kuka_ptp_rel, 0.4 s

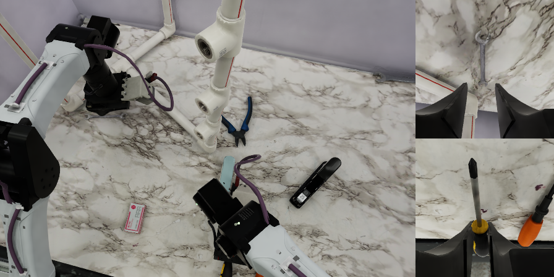R joints 51 106 72 -55 1 49, 176 -43 39, 2 1 -100, 4 -100 -1, 17. L joints 2 135 123 -76 3 76, 457 346 59, 2 -5 -100, -97 -26 0, 37. Camera 150 5 746, 37 8 -92, 22 -97 1

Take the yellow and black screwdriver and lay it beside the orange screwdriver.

R: PTP_REL {A1 -0.06, A2 0.60, A3 -1.21, A4 1.93, A5 -0.09, A6 -0.18}
R: GRIP(2.6)
L: PTP_REL {A1 0.05, A2 0.08, A3 0.22, A4 -0.18, A5 0.02, A6 0.04}
L: GRIP(36.1)
